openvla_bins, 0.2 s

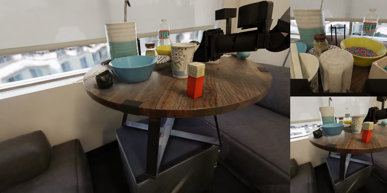R 194 -147 547, -65 -17 74, 74 -36 57, 32. Camera 189, -6 -88 -47

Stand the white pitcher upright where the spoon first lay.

128 128 128 128 128 128 111
